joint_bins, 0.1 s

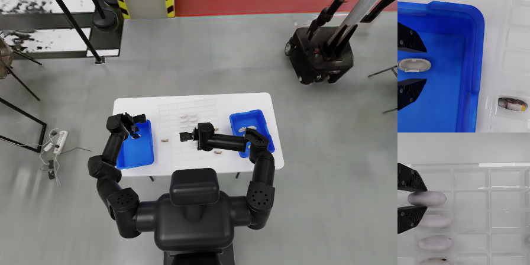R joints -66 -24 90 -98 -10 69 51, 405 -37 74, 0 9 -100, 100 5 0, 22. L joints -49 39 -48 -57 -24 19 -77, 518 374 61, 1 -10 -99, -98 -20 1, 40. Camera 6 -22 1328, 37 -2 -93, -5 -100 0

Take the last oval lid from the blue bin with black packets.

127 131 129 130 128 131 128 0 128 127 127 128 127 129 129 100
